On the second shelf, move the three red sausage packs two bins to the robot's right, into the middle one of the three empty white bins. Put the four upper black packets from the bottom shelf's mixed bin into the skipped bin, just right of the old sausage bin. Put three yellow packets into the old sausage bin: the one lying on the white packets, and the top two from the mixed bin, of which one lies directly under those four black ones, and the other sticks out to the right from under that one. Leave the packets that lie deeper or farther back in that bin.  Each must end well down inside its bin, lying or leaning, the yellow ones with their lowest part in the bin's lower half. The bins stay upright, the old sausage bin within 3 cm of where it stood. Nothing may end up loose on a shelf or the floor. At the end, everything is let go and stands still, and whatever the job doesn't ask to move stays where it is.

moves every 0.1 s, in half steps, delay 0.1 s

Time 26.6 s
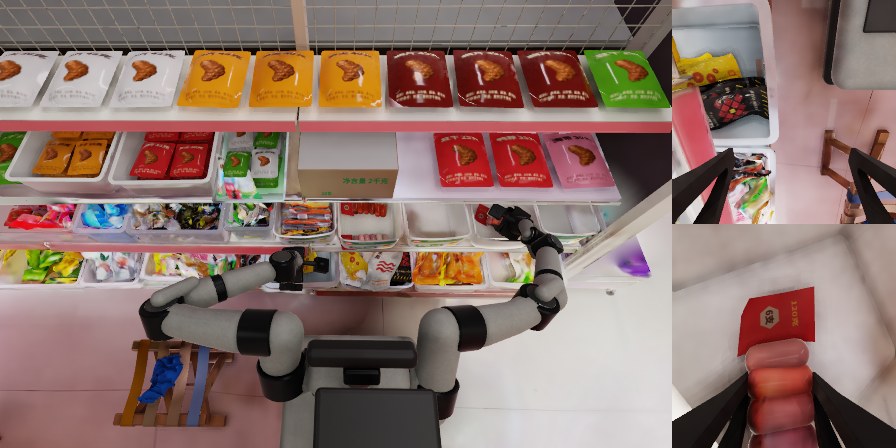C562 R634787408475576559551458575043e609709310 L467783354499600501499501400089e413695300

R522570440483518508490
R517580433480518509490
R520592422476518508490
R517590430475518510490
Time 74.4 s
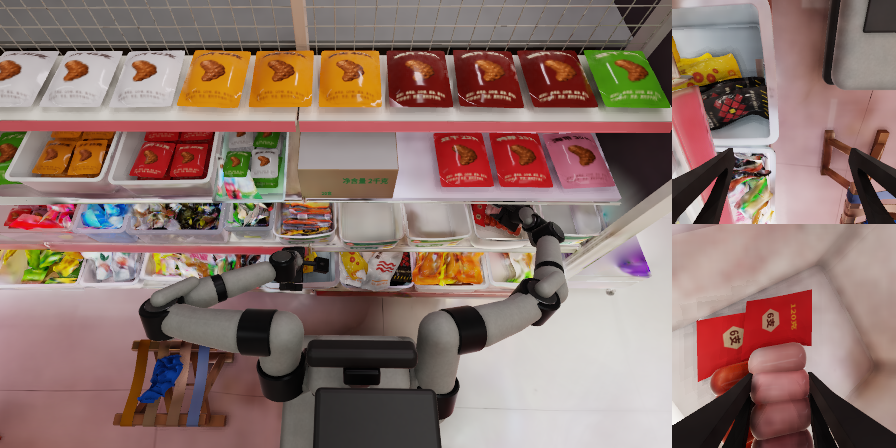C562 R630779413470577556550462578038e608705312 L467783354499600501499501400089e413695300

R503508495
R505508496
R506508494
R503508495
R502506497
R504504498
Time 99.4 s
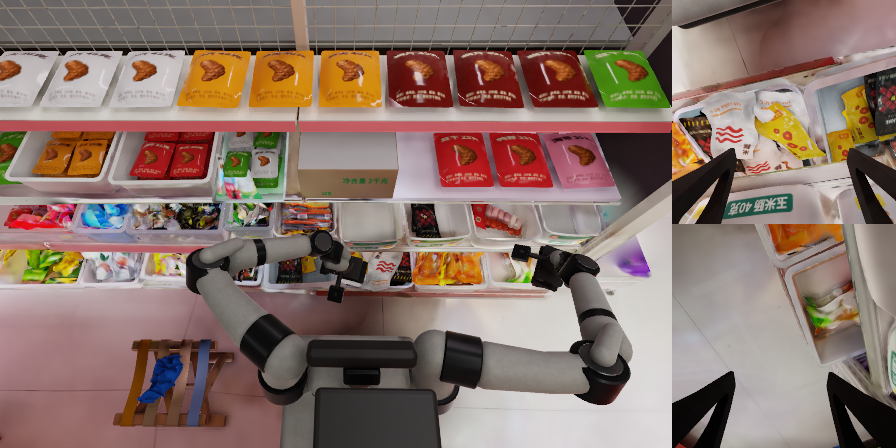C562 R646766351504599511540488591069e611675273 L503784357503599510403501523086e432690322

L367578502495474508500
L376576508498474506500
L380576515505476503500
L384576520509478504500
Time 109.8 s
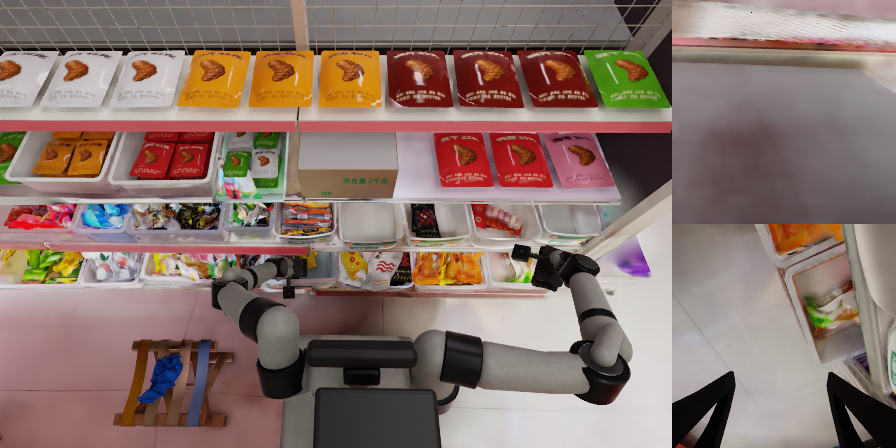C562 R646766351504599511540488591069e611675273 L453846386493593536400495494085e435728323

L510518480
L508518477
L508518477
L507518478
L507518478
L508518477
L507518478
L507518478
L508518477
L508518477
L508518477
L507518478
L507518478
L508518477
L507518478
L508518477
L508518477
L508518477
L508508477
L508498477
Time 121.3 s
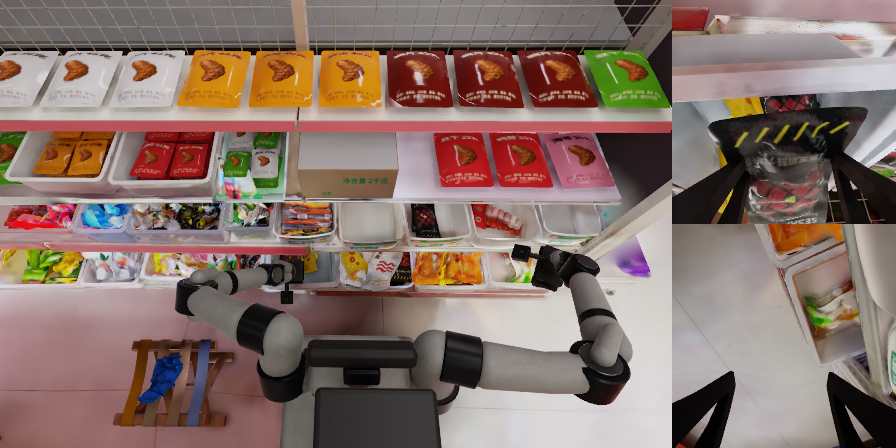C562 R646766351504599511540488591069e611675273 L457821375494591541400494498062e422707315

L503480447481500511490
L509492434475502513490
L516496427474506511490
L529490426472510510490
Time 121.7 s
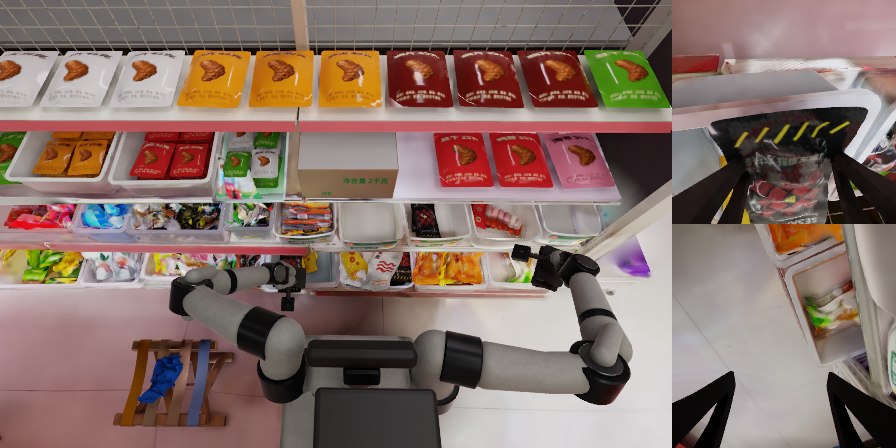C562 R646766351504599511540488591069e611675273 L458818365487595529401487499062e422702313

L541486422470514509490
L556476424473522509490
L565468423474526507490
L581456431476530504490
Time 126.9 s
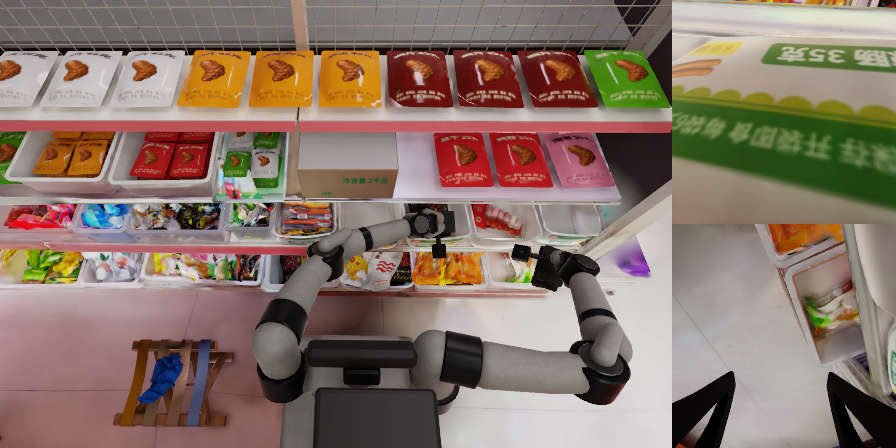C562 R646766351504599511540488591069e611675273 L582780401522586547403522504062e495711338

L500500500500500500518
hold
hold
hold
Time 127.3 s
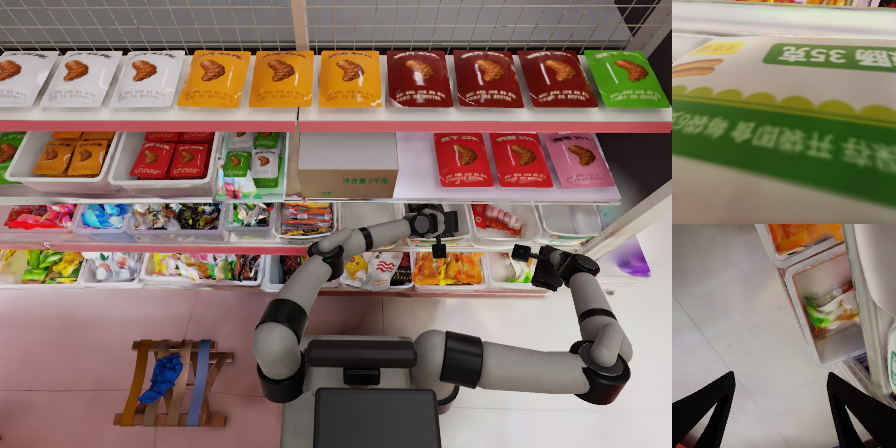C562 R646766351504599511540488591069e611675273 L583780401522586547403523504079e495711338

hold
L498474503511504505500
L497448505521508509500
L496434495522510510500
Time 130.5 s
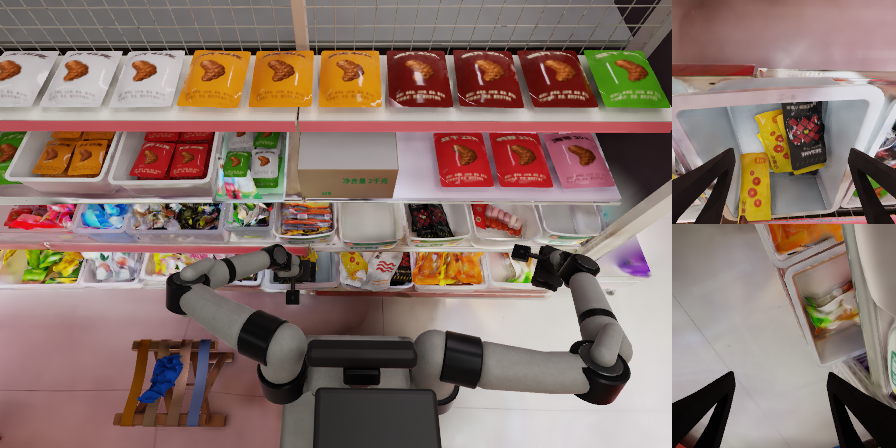C562 R646766351504599511540488591069e611675273 L465807363495599515400495499088e422695313

L442556560525500495500
L472530539517502496500
L495510511
L507502497
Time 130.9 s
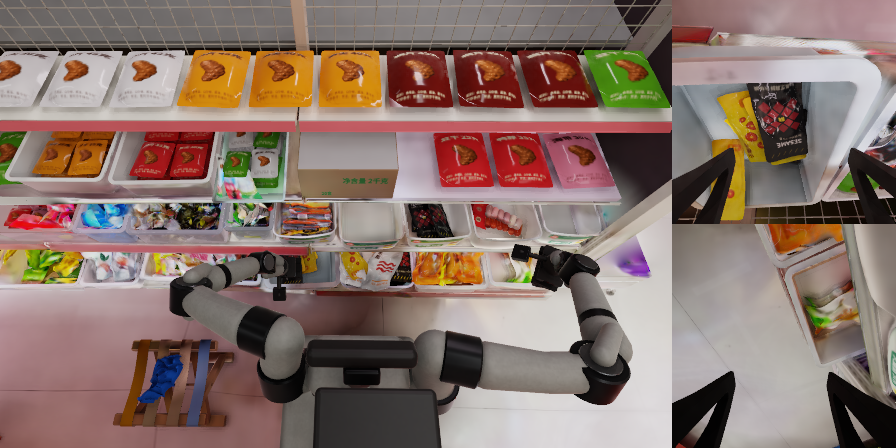C562 R646766351504599511540488591069e611675273 L452817374497596529400497498088e421702314

L506500499
L506500499
L504498501
L503500499
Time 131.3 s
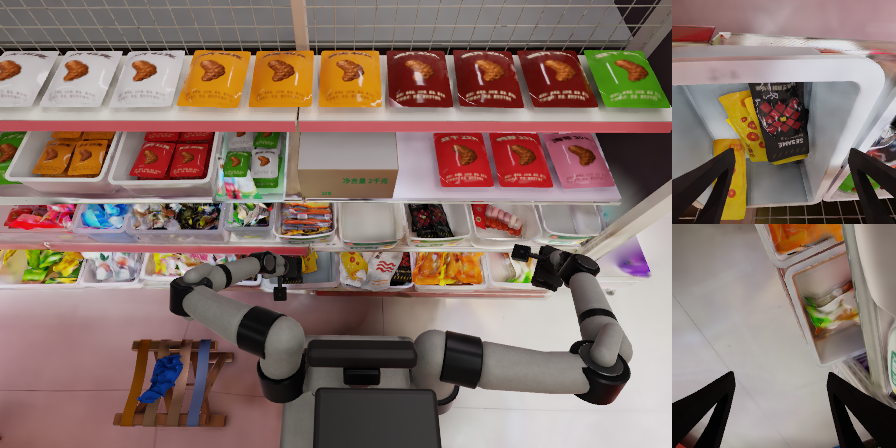C562 R646766351504599511540488591069e611675273 L453817374497595530400498498088e421702314

L501500498
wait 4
L504526501502494501500
L509552504503490502500
L515574507501490503500
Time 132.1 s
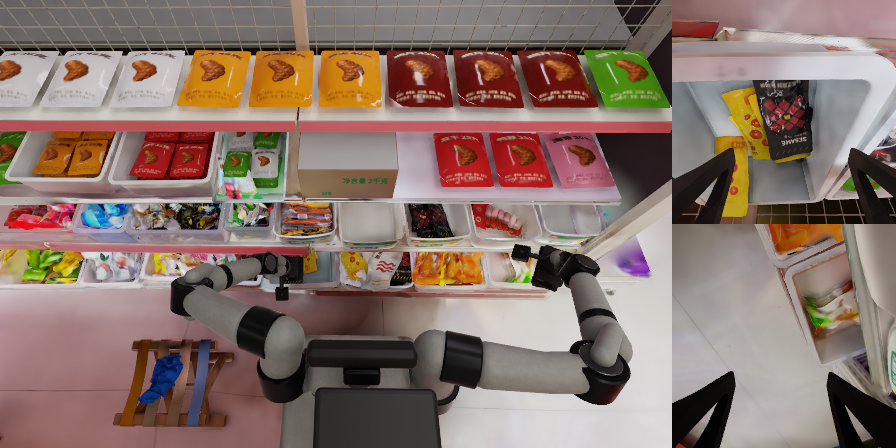C562 R646766351504599511540488591069e611675273 L455819374498595531400499496088e422704315

L510576514498490503500
L508568524499492502500
L510562521497494501500
L505542510
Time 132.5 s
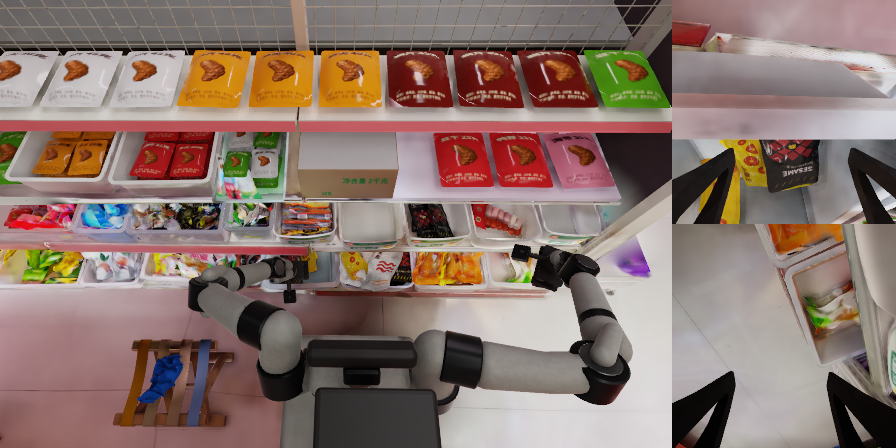C562 R646766351504599511540488591069e611675273 L457833377494595530401497490088e427716319

L505534508
L501534510497500498500
L499536509
L502532504
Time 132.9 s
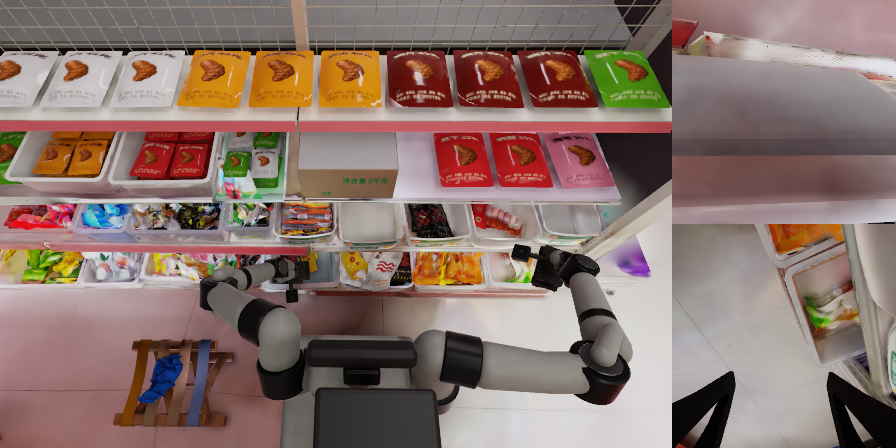C562 R646766351504599511540488591069e611675273 L457840379493596529401497489088e430722321

L503526502497502498500
L501520503
L499514502497500498500
L500510500
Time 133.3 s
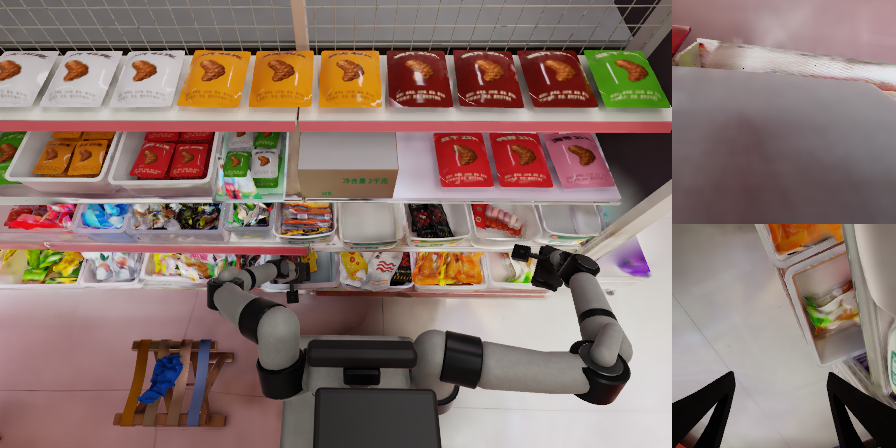C562 R646766351504599511540488591069e611675273 L457845379495596527401497489088e433726323

L499510502
L499512502
L499512502497500498500
L500508500
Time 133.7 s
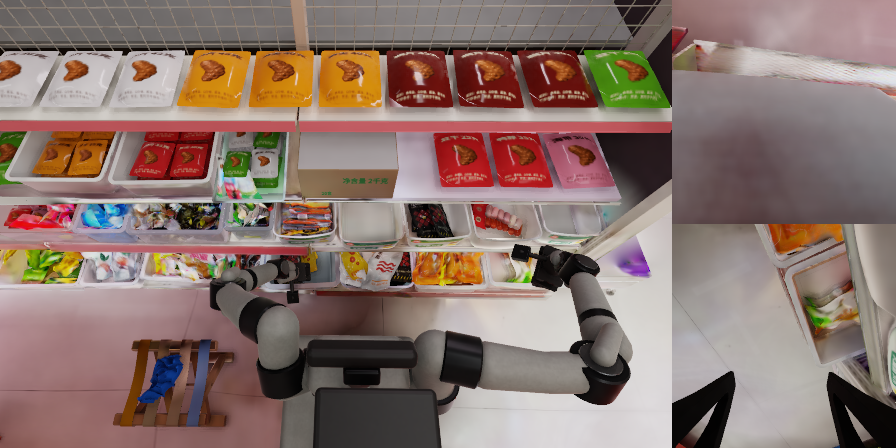C562 R646766351504599511540488591069e611675273 L457847380495596527401498489088e434727323

L499506502499500497495
L499506502501500498495
L497504501
L499502502
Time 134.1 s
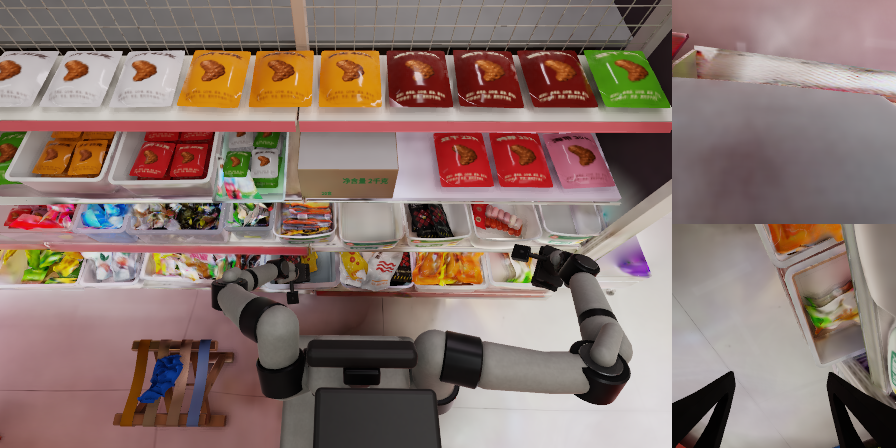C562 R646766351504599511540488591069e611675273 L457848379496597526401499490084e435729323

L498500503
L498500503
L498500503
L498500503
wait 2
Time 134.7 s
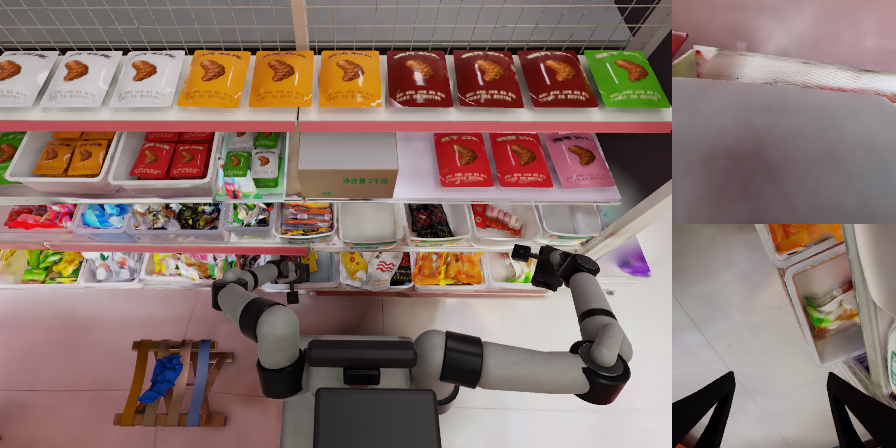C562 R646766351504599511540488591069e611675273 L457848379497596526401499490084e435729323

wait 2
L499500504
L500500507
L501500506502500501460
L501500498500500500460
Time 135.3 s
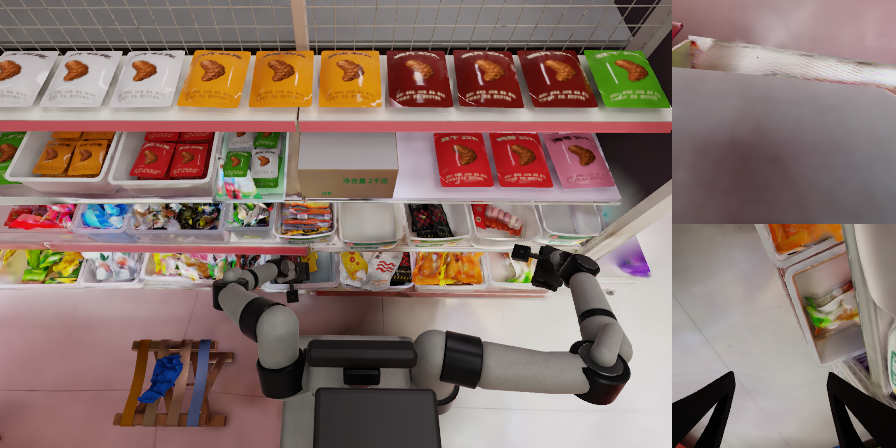C562 R646766351504599511540488591069e611675273 L457848381496596527401499489077e435729323

L502502497500500500460
L499502497500500500460
L501502496500500500460
L499500497500500500460
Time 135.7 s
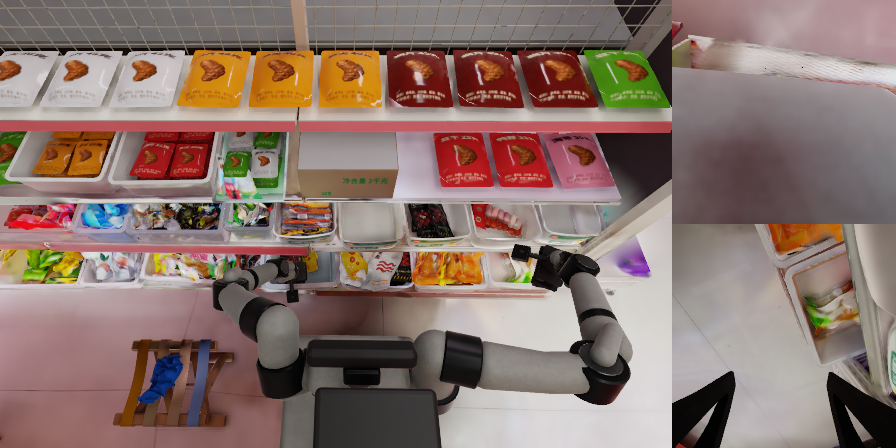C562 R646766351504599511540488591069e611675273 L457848381496596527401499489065e435729323

L498490496
L497478493
L499466494504500501490
L497454505511500502490
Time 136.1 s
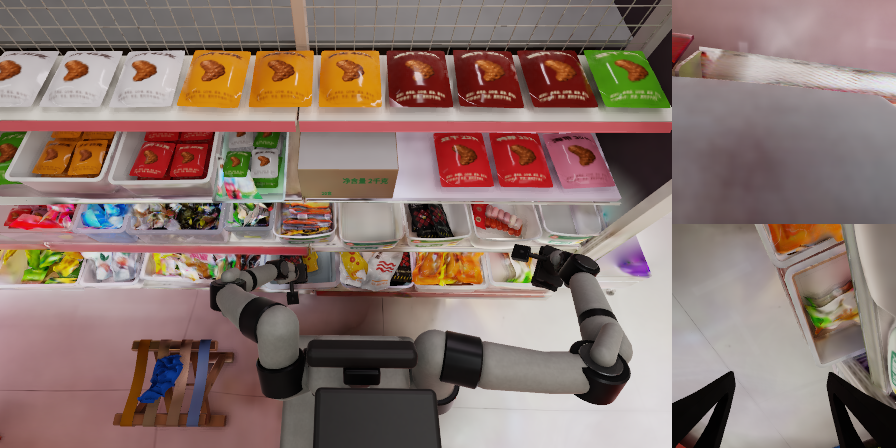C562 R646766351504599511540488591069e611675273 L458847379498596527401500490065e433728322

L496466507508500503490
L492486505
L494496501
hold
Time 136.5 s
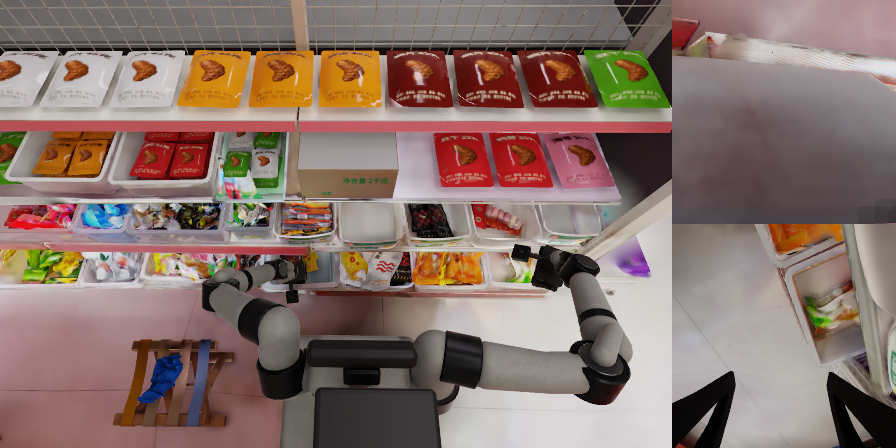C562 R646766351504599511540488591069e611675273 L457842379497595530401500490065e431724321

hold
hold
hold
hold
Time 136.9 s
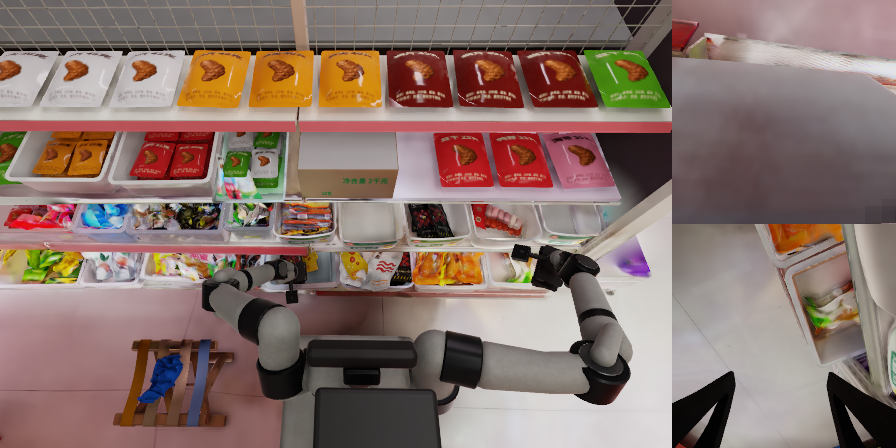C562 R646766351504599511540488591069e611675273 L457842379497595530401500490065e430724321

hold
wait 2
L498482506506502502490
L495466508509506504490
L492454509511508505490
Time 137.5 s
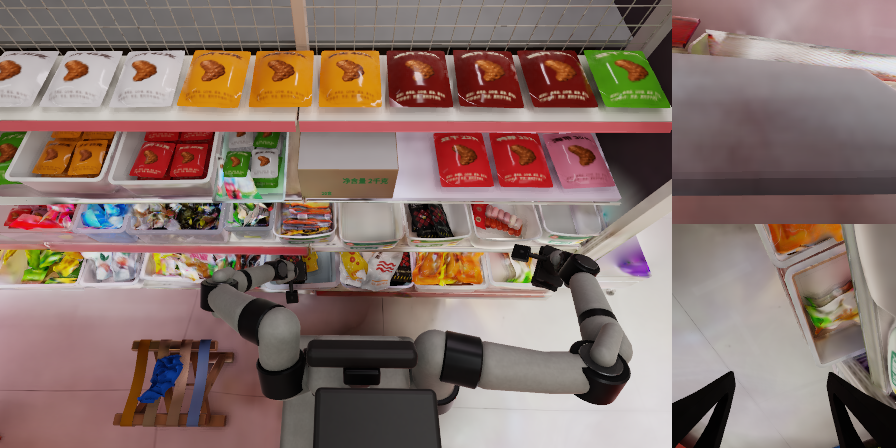C562 R646766351504599511540488591069e611675273 L458840379496595532400500491065e430722321

L490452508511508505490
L493456496509508504490
L496460483505508503490
L497462479502506504490
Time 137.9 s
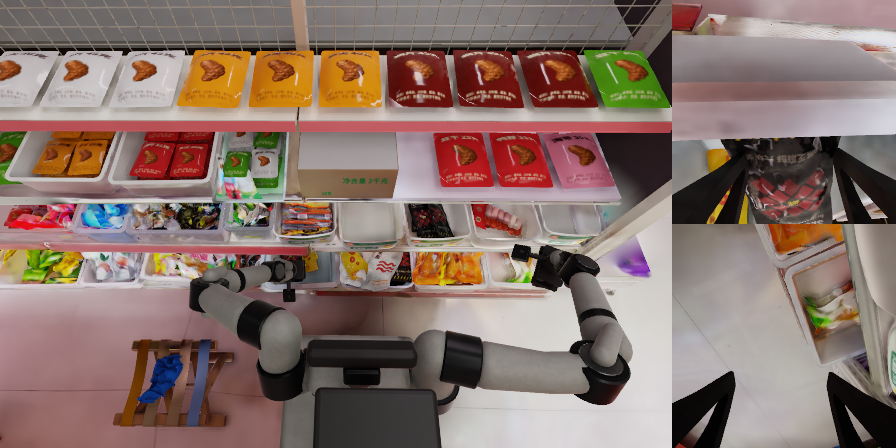C562 R646766351504599511540488591069e611675273 L457831379496592538400498496065e426715318

L499460483502504504490
L500454488502504504490
L501450491499504504490
L498468499
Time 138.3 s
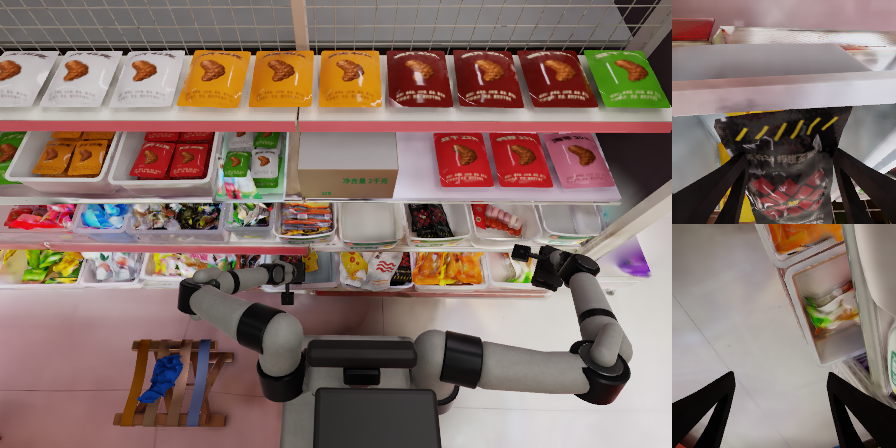C562 R646766351504599511540488591069e611675273 L458824375495592539400496499065e423709316

L497488501
L499502494
L499504494
L500504493
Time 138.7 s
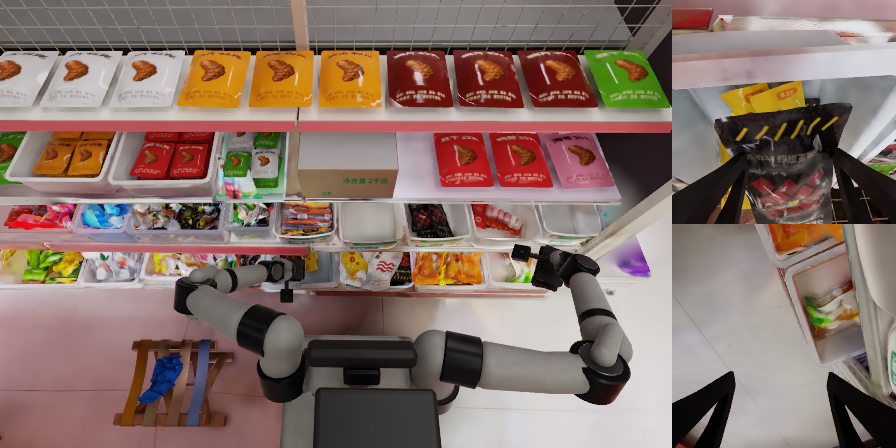C562 R646766351504599511540488591069e611675273 L457820376495591540400494499065e422706315

L500504493
L501504496
hold
hold
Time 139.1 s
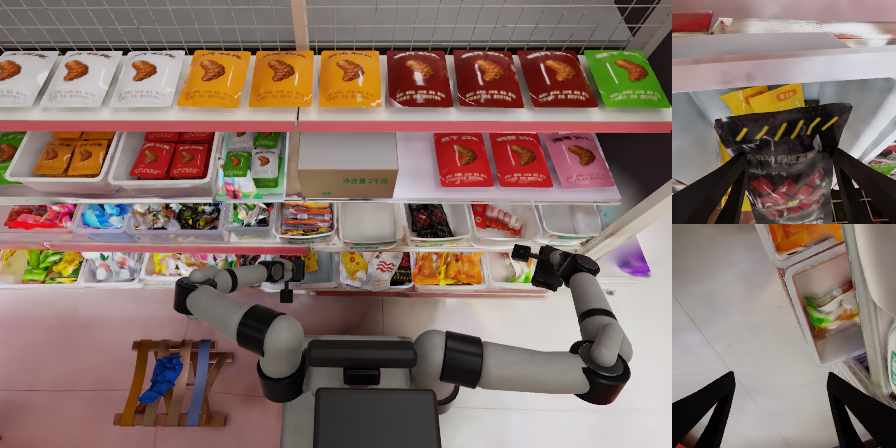C562 R646766351504599511540488591069e611675273 L457820376494592540400494500065e422705315

L501490479492502505490
L503478462486502507490
L510478444480504509490
L510482444479506510490
L521488428475510510490
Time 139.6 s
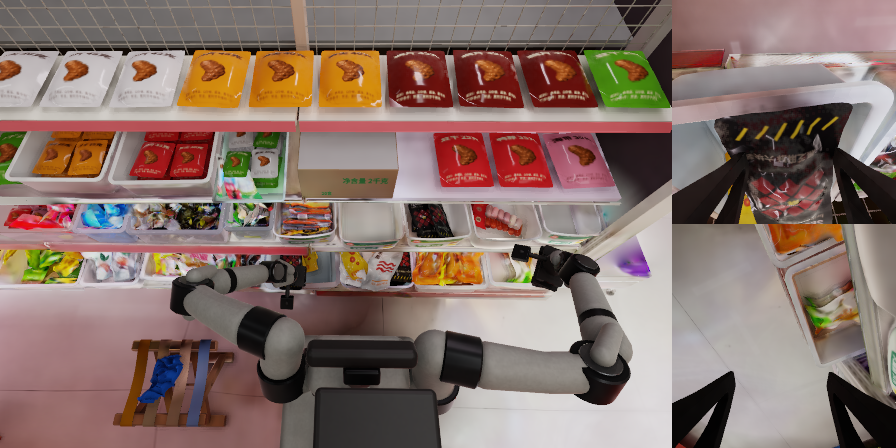C562 R646766351504599511540488591069e611675273 L459818366491595528401490503065e422702314

L530490421473512509490
L546478422474518507490
L556470424474522507490
L575458429476528504490
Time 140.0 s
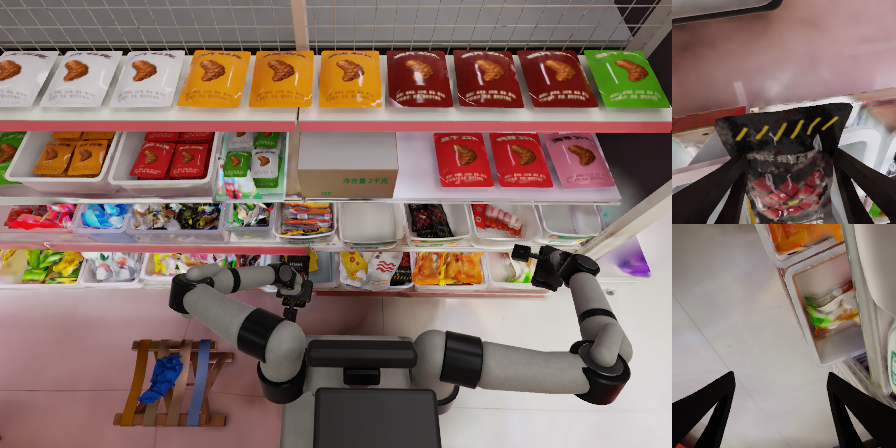C562 R646766351504599511540488591069e611675273 L463816351487598512402485512065e423699314

L583450435479532503490
L599438450485534497490
L610430462489534495490
L617424478497534491490
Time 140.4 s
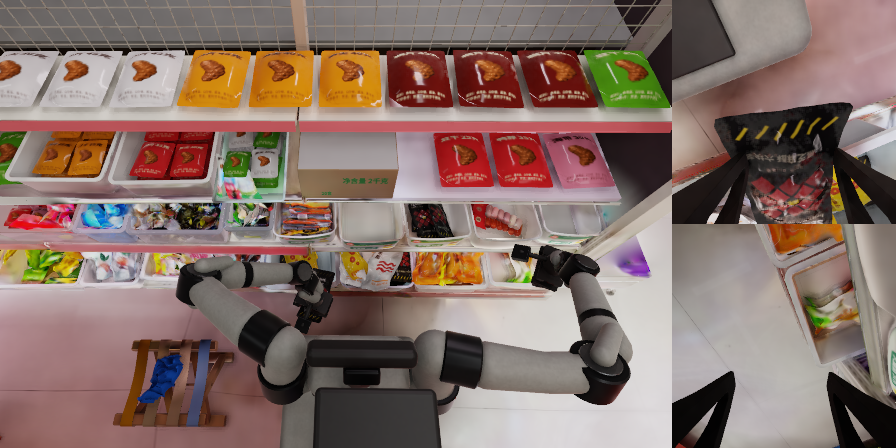C562 R646766351504599511540488591069e611675273 L482806335486599497408488537065e428696319

L624418492503532488490
L622418503506530487490
L622418510511528486490
L622416525517522485490
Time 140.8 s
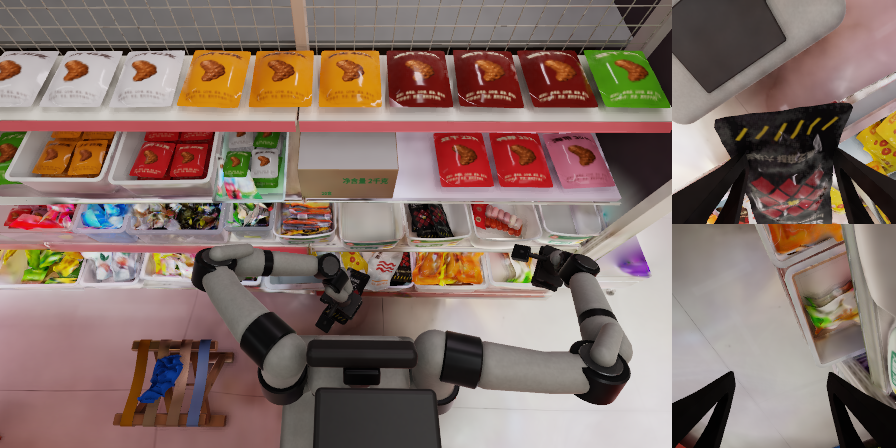C562 R646766351504599511540488591069e611675273 L505791333494600500417495555065e436693326

L622416529519518486490
L619418541520510484490
L618422546521506483490
L612426556523496484490
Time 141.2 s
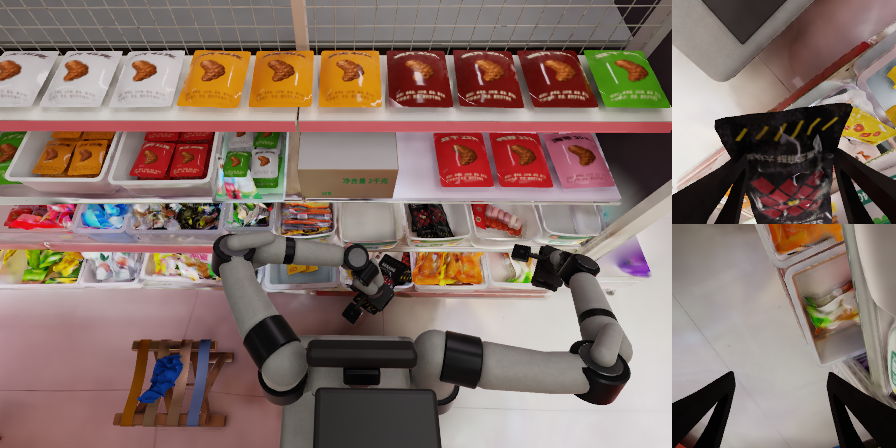C562 R646766351504599511540488591069e611675273 L529775338505599511423496564065e447689332

L610428562521492483490
L605436570516484482490
L599446579514476483490
L584462588511468486490
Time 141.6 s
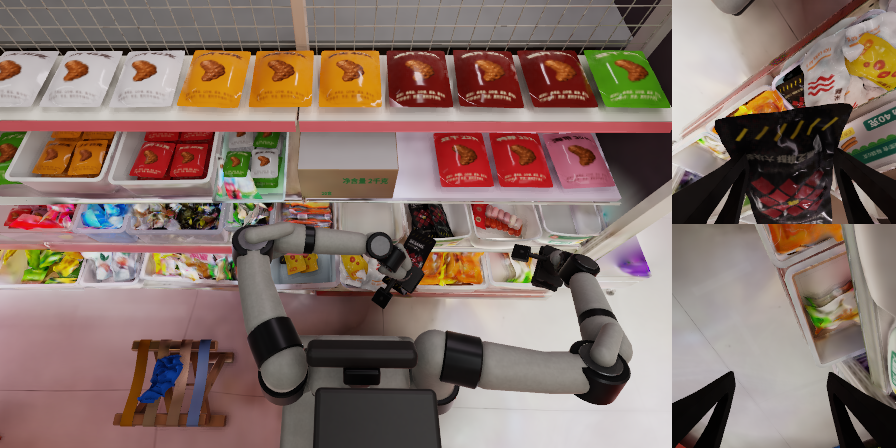C562 R646766351504599511540488591069e611675273 L549762350514596524419497558065e458687336

L574472591509464487490
L560484594509462489490
L555490591509462489490
L551490583513464492490
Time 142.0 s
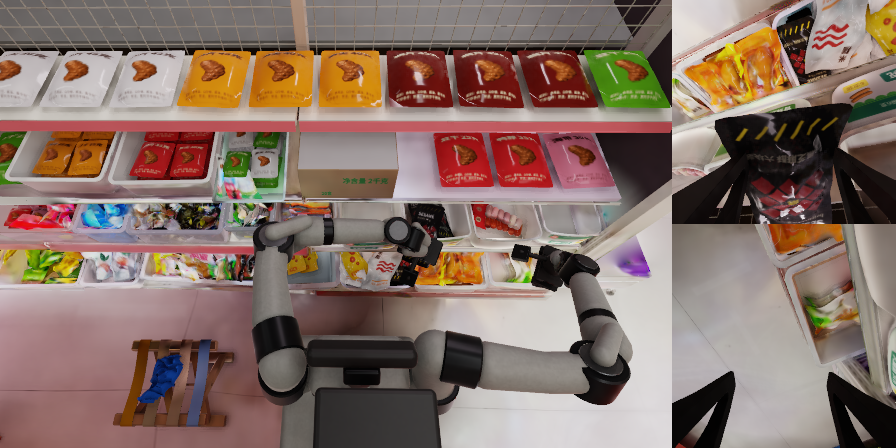C562 R646766351504599511540488591069e611675273 L562758369514593535407500536065e468690338

L550486580514466493490
L546492573518470495490
L542496568520474494490
L532514557518480498490
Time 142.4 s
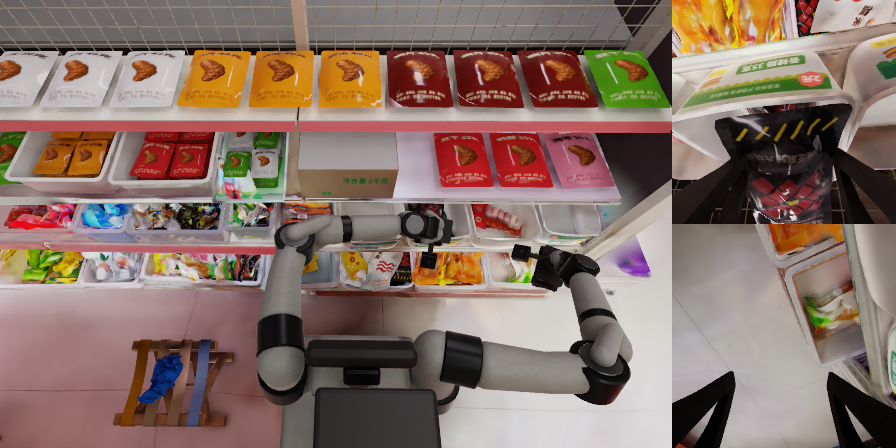C562 R646766351504599511540488591069e611675273 L570756384508588547401501515065e479693340

L522530550516482498490
L512538544514486497490
L509540537513490499490
L510542533509494497490
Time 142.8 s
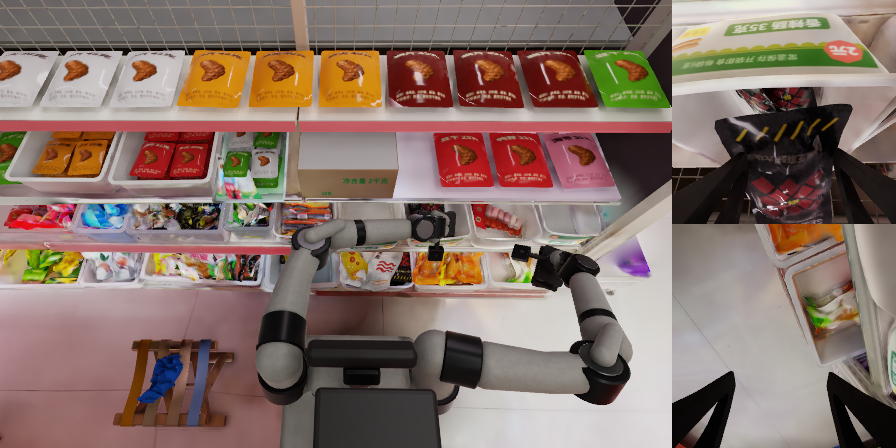C562 R646766351504599511540488591069e611675273 L573762394502582557400500504065e487697339

L511540531506496494490
L511540526493496488490
L513540525482494484490
L511542512477498485490
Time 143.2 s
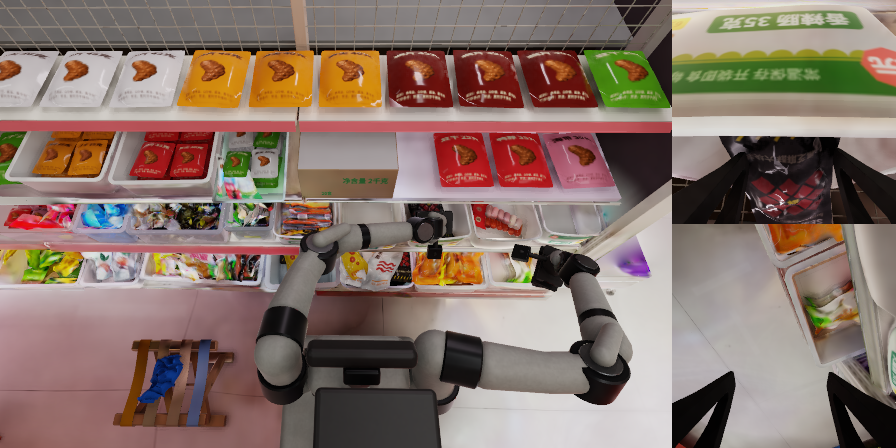C562 R646766351504599511540488591069e611675273 L574770399503581558400503502065e491702339

L511544498477502488490
L510528492485504493490
L507506497494500494490
L506498499
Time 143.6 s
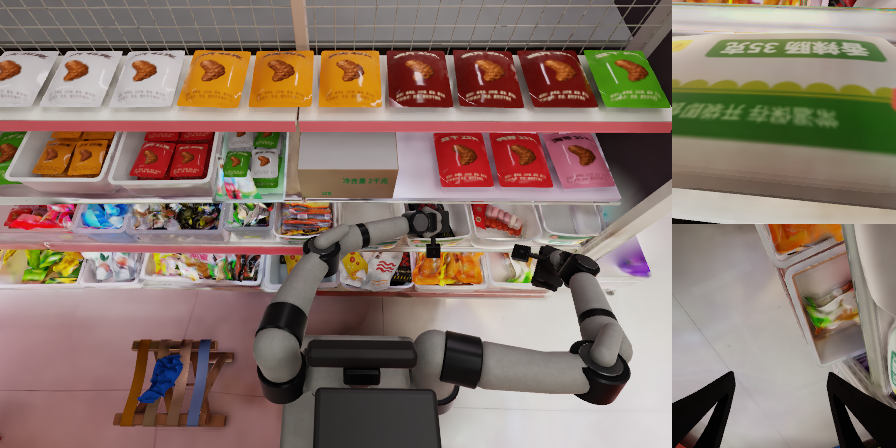C562 R646766351504599511540488591069e611675273 L575778400509588547400510501065e492707339

L503496502
L503496502
L503496502
L503496502
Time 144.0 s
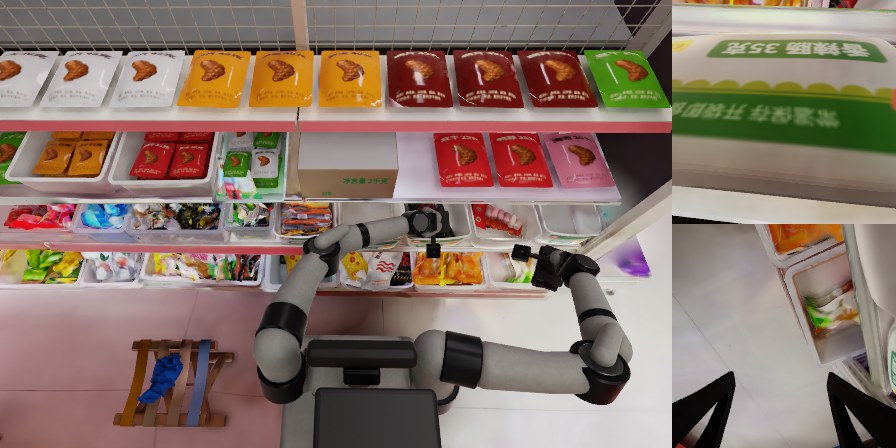C562 R646766351504599511540488591069e611675273 L575778400509588546401510501065e492707339

hold
hold
hold
hold
L500500500500500500516
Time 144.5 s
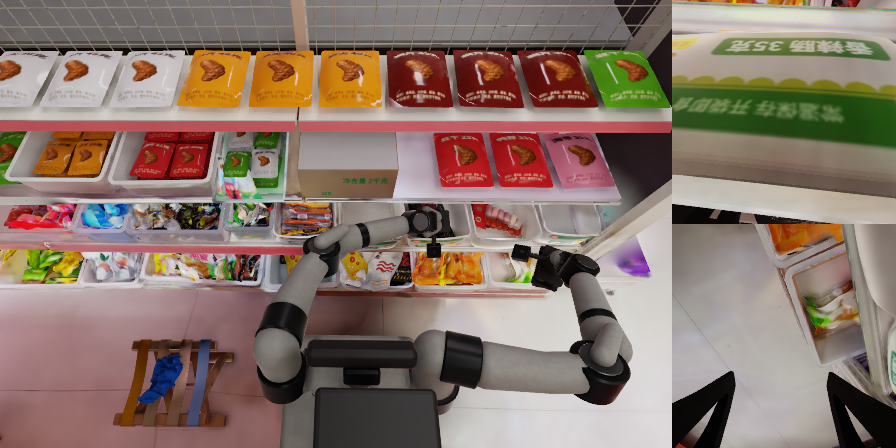C562 R646766351504599511540488591069e611675273 L575778400510588546401511501065e492707339

L500500500500500500516
L500500500500500500515
hold
hold
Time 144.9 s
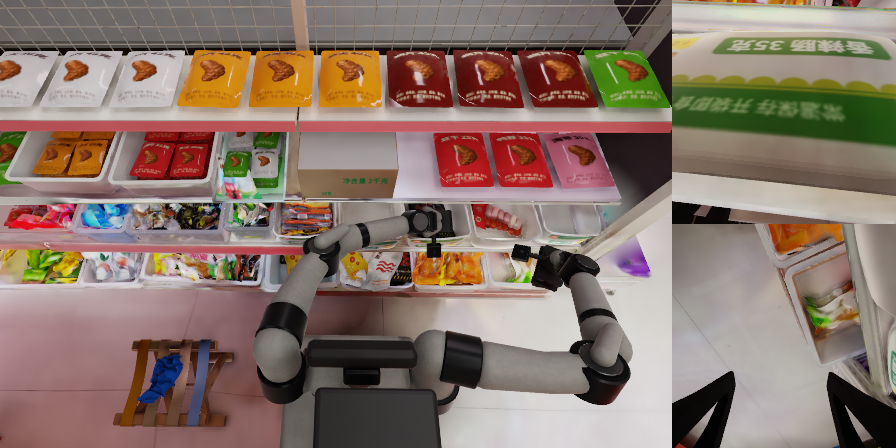C562 R646766351504599511540488591069e611675273 L575777400510588546401511501079e492707339

hold
hold
L502476501511504505500
L503452502522508510500
L500442488522512510500
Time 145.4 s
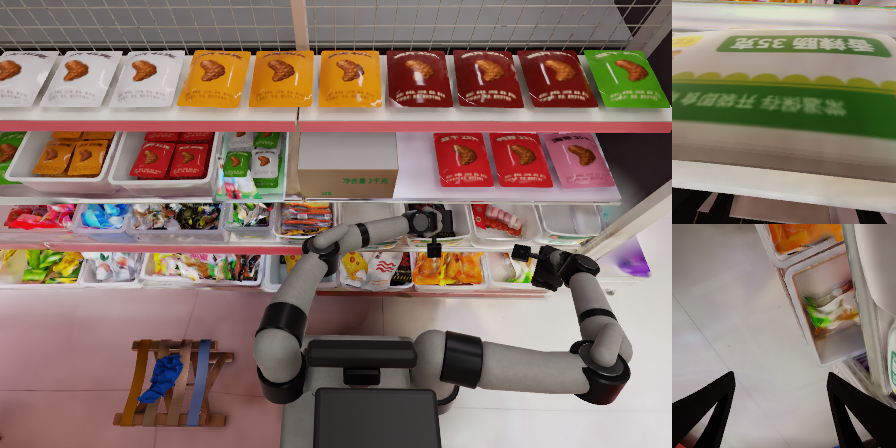C562 R646766351504599511540488591069e611675273 L576775400510587549401511502079e491705339

L495446475513512509500
L478456464505508508500
L471462457497506508500
L467466445493506507500
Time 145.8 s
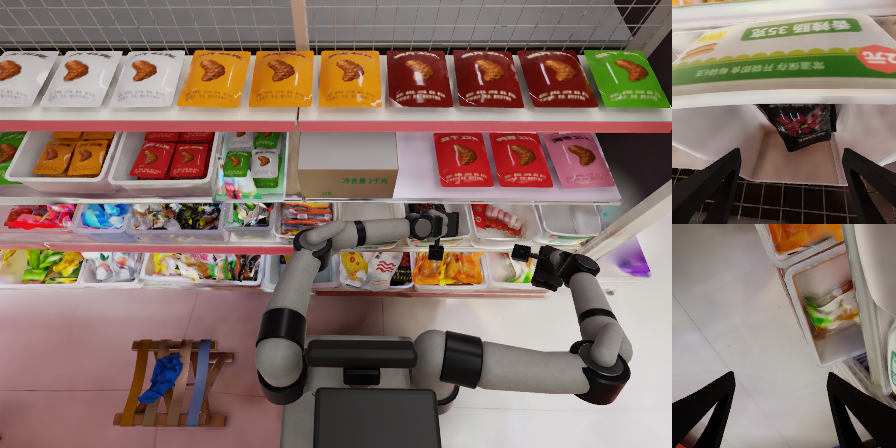C562 R646766351504599511540488591069e611675273 L576764394512583554401507511079e486699340

L463468443493504507500
L456472436491502506500
L449476431488498507500
L434496429483494508500
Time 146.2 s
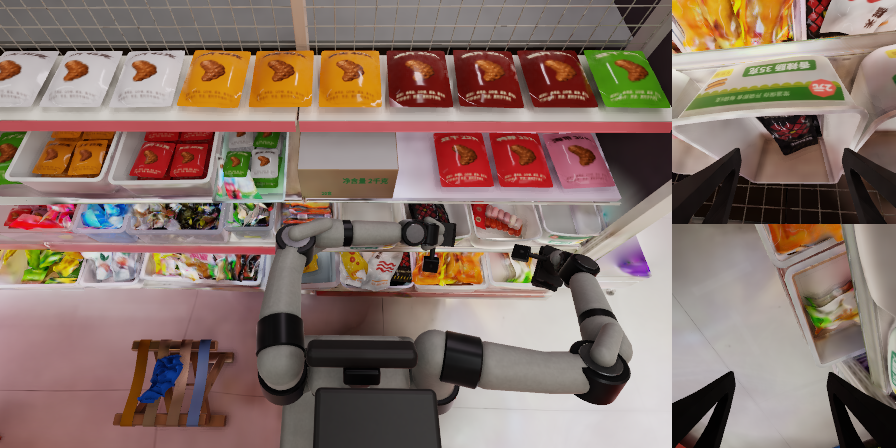C562 R646766351504599511540488591069e611675273 L570759380511587547401505514079e477693340

L425514428481492511500
L417544434478486512506
L410566437477484514506
L409580446477480514507
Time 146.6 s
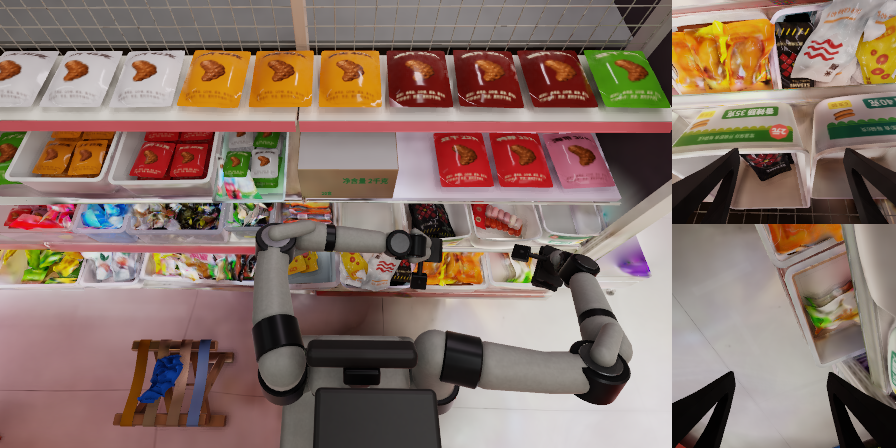C562 R646766351504599511540488591069e611675273 L557762366504593535400501507082e467692339

L410588448478478512500
L412596459483474511505
L414600468486472510500e471526493
L420600491496470509500e482530495
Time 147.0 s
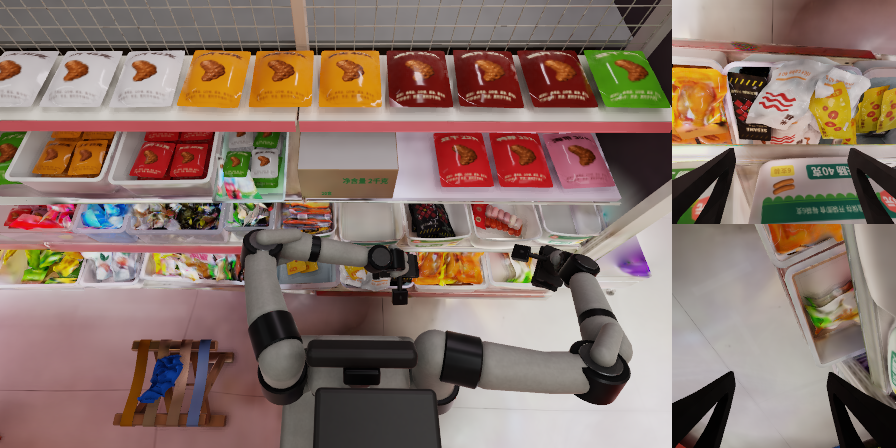C562 R646766351504599511540488591069e611675273 L539780357492597523401494491088e459697337

L429596511506470506500
L440594533517472504500
L446590543523476501500
L463578550530484498500
